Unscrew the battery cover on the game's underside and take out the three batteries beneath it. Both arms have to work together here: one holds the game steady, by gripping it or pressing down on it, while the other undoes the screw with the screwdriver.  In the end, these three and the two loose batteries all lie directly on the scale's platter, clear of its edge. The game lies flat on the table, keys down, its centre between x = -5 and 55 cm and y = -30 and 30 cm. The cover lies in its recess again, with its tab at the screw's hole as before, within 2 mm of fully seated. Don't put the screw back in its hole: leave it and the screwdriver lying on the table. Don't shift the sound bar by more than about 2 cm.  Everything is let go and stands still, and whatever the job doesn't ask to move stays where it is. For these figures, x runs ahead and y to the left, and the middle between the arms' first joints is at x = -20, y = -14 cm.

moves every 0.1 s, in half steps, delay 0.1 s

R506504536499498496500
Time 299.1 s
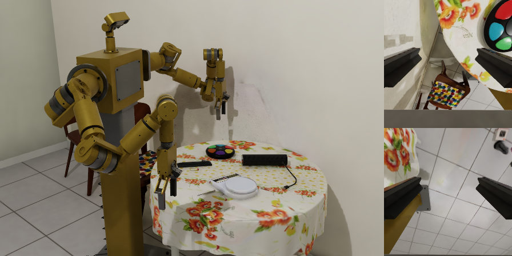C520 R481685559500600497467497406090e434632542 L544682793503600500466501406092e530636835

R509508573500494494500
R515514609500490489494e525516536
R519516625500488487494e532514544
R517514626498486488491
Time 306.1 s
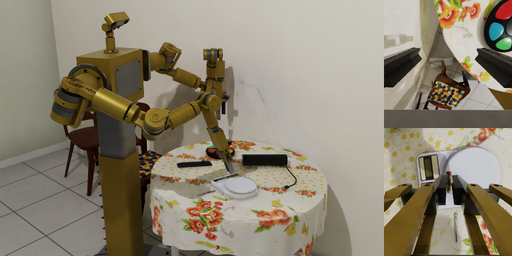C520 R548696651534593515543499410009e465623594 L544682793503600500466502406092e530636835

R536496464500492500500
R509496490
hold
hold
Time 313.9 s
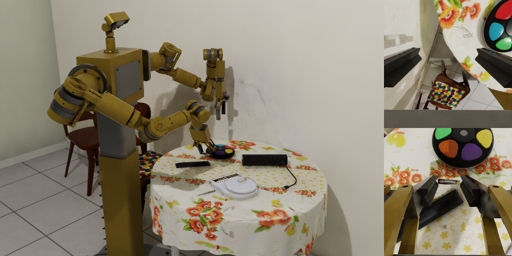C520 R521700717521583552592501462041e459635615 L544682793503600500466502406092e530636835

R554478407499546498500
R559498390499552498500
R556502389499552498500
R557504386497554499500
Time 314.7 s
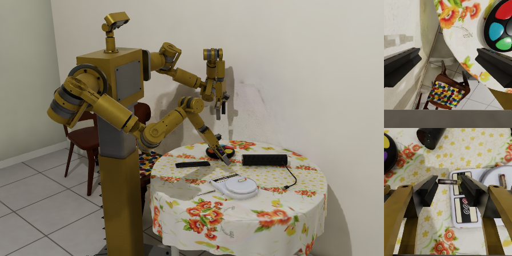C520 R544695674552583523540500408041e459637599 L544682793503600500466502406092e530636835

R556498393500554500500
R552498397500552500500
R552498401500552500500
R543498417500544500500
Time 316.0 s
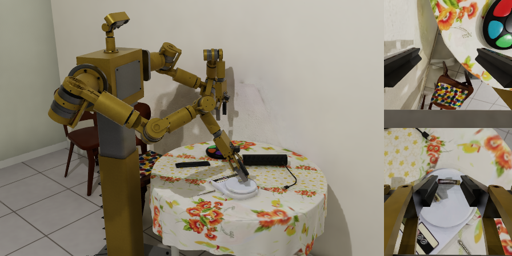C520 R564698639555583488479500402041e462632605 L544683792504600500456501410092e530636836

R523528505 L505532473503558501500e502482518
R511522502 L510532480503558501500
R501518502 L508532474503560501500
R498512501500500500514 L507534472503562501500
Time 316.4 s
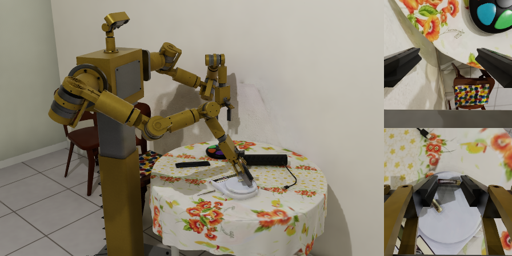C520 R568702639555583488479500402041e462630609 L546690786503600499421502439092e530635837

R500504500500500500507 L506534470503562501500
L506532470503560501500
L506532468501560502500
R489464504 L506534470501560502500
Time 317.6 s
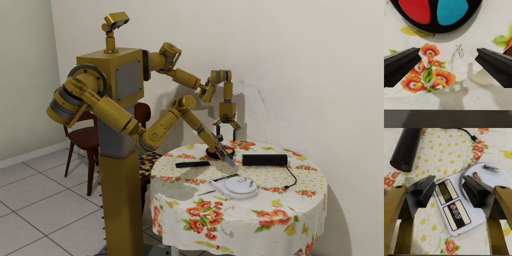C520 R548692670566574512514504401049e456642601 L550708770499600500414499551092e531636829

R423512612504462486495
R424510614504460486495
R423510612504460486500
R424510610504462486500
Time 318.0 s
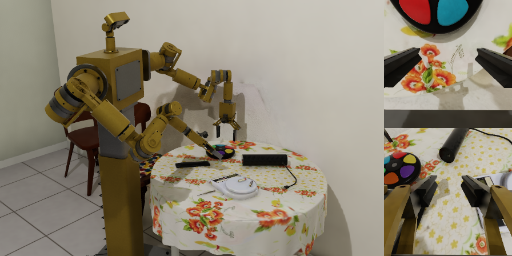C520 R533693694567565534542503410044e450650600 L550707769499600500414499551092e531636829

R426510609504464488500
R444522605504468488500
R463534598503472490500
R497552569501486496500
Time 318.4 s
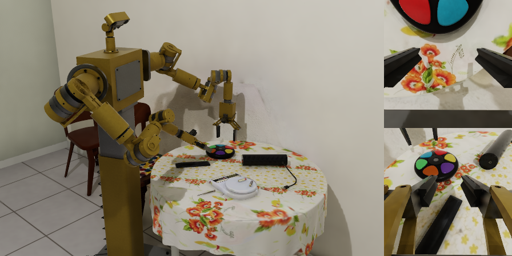C520 R521695716563557553564500423043e446654601 L550707769499600500414499551092e531636829

R527560548
R517538524
R500510506
hold
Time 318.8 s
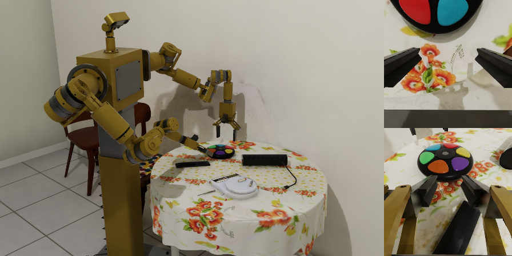C520 R523705725561557555567499426043e444655608 L550707769499600500414499551092e531637829

hold
R500516511 L496524495
R498534520 L492548488
R498530518 L488552491
R500520511 L489544493
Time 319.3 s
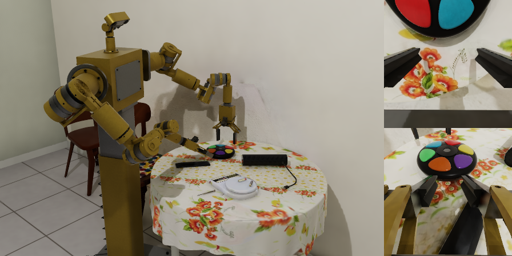C520 R523708727562557555567499426043e443656610 L550713767500600499414500551092e530638828

R505512507 L493530498
R507508508 L496518501
R510504509 L498512501
R510500509 L498510501
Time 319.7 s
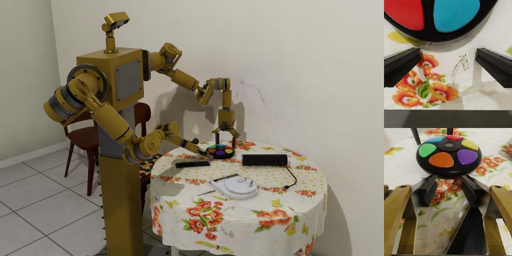C520 R523711729561557555567499426043e442656612 L549718767500600500414500551092e529641828

R506498506 L500508500
R501498504 L500508500
L498506501
hold
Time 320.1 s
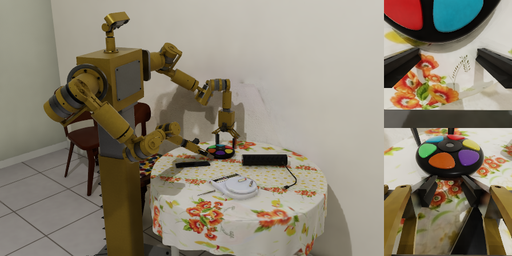C520 R524712730561557555567499426043e443656613 L549719767500600500414500551093e528641829

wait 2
L497498499
L495494498
L491496493
L490500489
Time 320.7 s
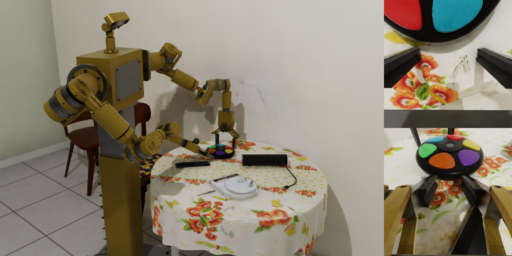C520 R524712730561557555567499426043e443656613 L549719767500600500414500551093e528641828

L488500489
L487500488
L487500488
L488502489
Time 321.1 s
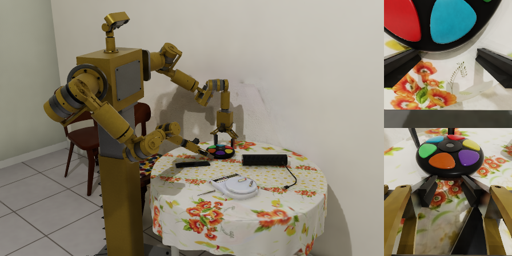C520 R524712730561557555567499426043e443656613 L546719764500600500414500550093e528642827

L494502494
L497500497
L497492497
L497486497
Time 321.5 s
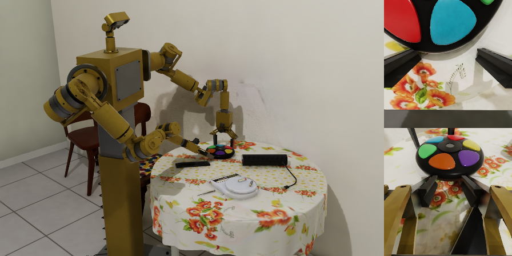C520 R524712730561557555567499426043e443656613 L546719764500600501413500549093e528642826

L499478496
L498472494
L497468492
L495466491
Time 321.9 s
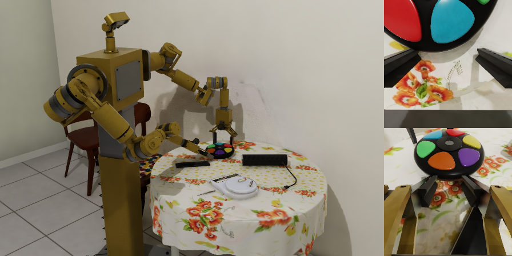C520 R524712730561557555567499426043e443656613 L545715765500600501413499549093e530641825

L494464489
L493464487
L493466486
L491466486
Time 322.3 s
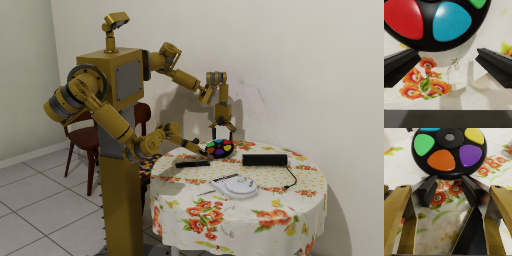C520 R524712730561557555567500426043e443656613 L544708763500600501413499549093e531638822

L491468486
L491470486
L489474487
L491476486
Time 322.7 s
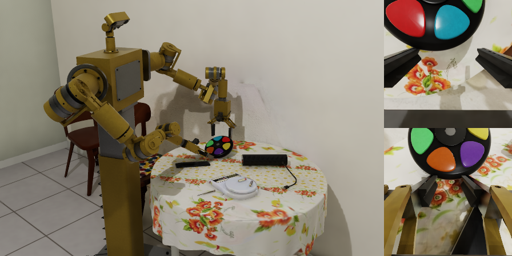C520 R524712730561557555567500426043e443656613 L543701762500600501413500549093e533636819

L492478488
L490480489
L486484484500490500500
L484486478500476500500e499508466
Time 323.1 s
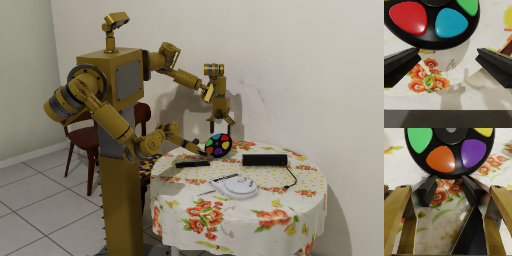C520 R524712730561558555567500426043e443656613 L541697760500600501412500547093e534635816

L481488477500472500500
L481488475498470501500
L481488477498472501500
L482490474498472501500
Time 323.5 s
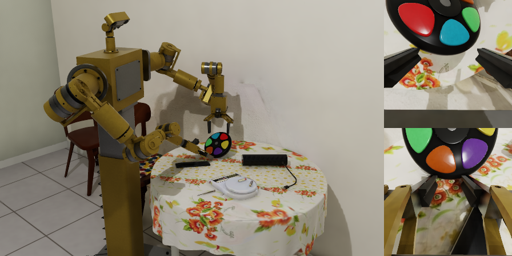C520 R524712730561558555567499426043e443656613 L538694756501600501403500525093e534636810

L482490473500472500500
L482490473501472502500
L484490472498472501495
L486488473498472501495
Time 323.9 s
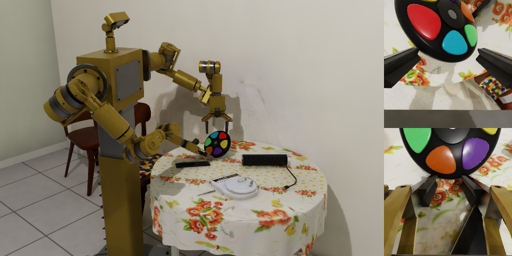C520 R524712730561558555567499426043e443656613 L535692751501600501400501501093e534636804

L486488473500472500491e507482478
L489486474500472500494e508478480
L497490486500486500500
L501496496
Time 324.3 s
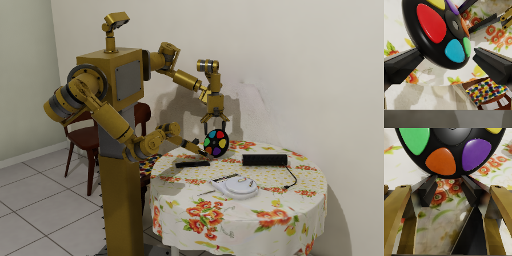C520 R524712730561557555567499426043e443656613 L532690746500600501402500481085e534634800

hold
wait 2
L494494483500480500493
L487488469500460500493
L485486463500456500488
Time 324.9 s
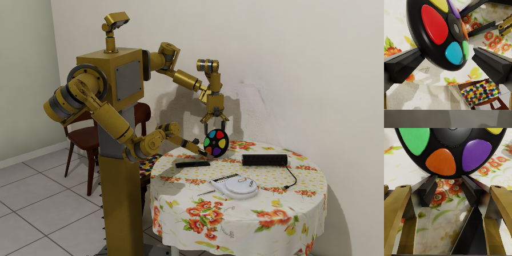C520 R524712730561557555567499426043e443656613 L531689744500600501405500469081e534633797

L487484464500452500493
L490486465498452501489e503480473
L491488467498452501493e505478479
L496492482501474497481
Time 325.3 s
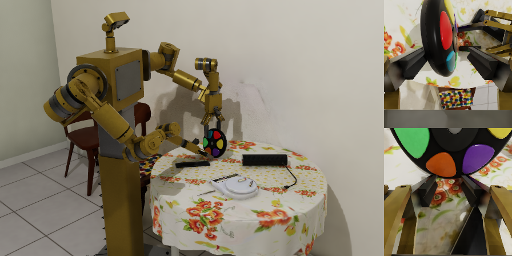C520 R524712730561557555567499426043e443656613 L529686737499600500423499436067e534631790

L494498489500496500486
L493500492500500500464
L494500494500500500473
L494500496500502500483e505490502
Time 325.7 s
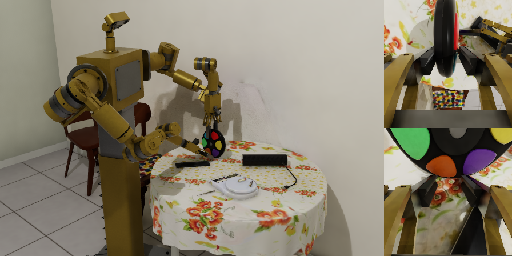C520 R524712730561557555567499426043e443656613 L528686734499600500427500431036e534629788

L497500499500500500491e506490506
L503500501500500500491
L503500501500500500491
hold
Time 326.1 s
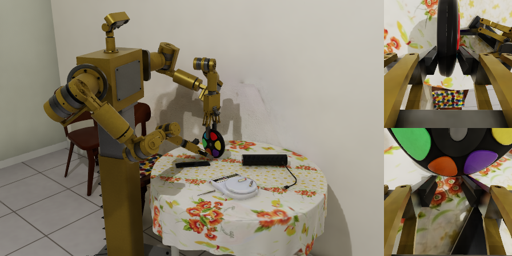C520 R524712730561557555567499426043e443656612 L527686734499600500427500432032e534628788

hold
R480472480
R459442462
R446426443
R438416433498500501500
R460436410493504511500 L500486500
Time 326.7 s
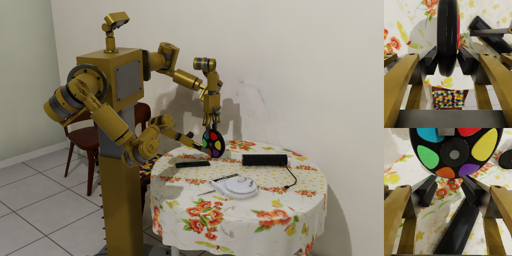C520 R515699722561557555567500426043e444656605 L527686734499600500427500432032e534628788

R483456393488506519500 L500472500
R508476374480510526500 L506474498502506493490e509468490
R520486366477514531500 L510484499505512485490e508466487
R526488364476516534500 L518498502510520475490
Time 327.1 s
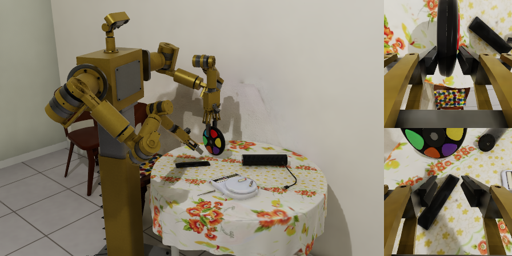C520 R509692699551573545563503423043e451648595 L528682734502600502425503434032e535624786

R525490362476514534500 L522506503515528469490
R525488368477514531500 L520512502516532467490
R523490362476516534500 L522514501517532464490
R522490365477516536500 L520516502517534464490e487492469
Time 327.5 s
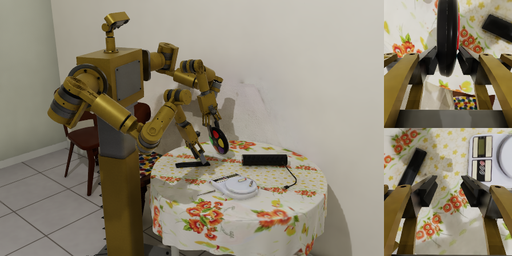C520 R513692670533591525554504416043e460634590 L533683735526596509417527451032e534622780

R522492365477516536500 L520516502517534464490e488494472
R519492368476514534500 L523514505517532464490
R518492371476514534500 L520514503517532464490
R511522418486512522500 L516518503515528471490
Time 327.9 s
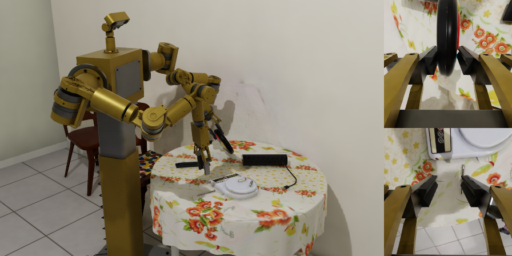C520 R516692641508600505545501411043e465621589 L538686736553584511420554476032e531622774

R506550464495508510500 L514520504513524476490
R500540487 L508524504508514487490
R497514497 L499528503502506495490
L496532501499500498514
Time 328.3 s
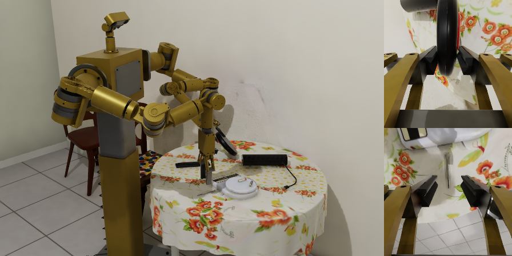C520 R517698633500600501540501408043e466619591 L541690736566575508426566491032e528625772

L494538502500500500507
L496540501503500501520
L497540503503500501514
L494538502500500500526
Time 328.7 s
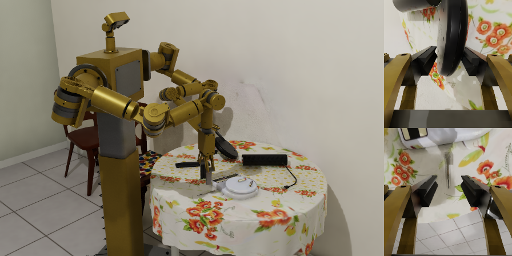C520 R517698633500600501540501408043e466619591 L540697735566575508426567491047e527628772

L494540502500500500518
L494540502502500499527
L492538503502500499518
L479522501500500500511e479534501
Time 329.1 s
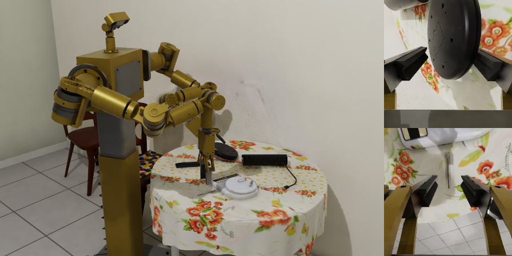C520 R517698633500600501540501408043e466619591 L539705736567574508426567492078e525632773

L468508499e474534492
L456508496
L456504495
L459490493
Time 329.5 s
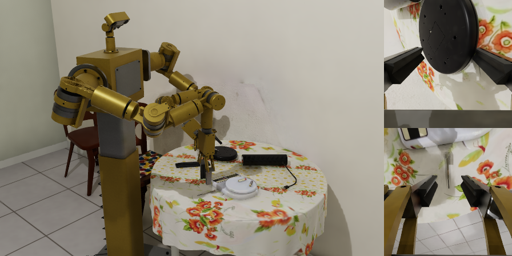C520 R517698633500600501540501408043e466619591 L533707735567574508427567491085e521637771

L462478494
L487462492502510516500
L508452493503518533500
L544452497501524544500
